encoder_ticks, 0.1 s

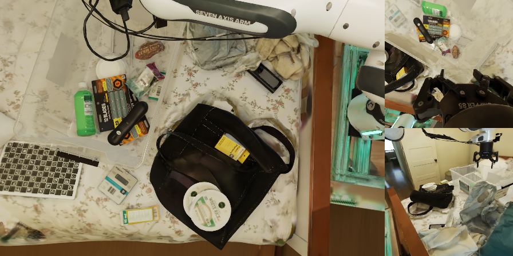R joints 15 42 -37 -69 28 107 132, 745 -112 352, 10 2 -99, 45 -89 3, 87. Camera 582 269 1038, 2 -13 -99, -99 -16 0
2220,2523,1624,1258,2361,3264,3550,87

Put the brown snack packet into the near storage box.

2222,2525,1622,1261,2360,3267,3553,88
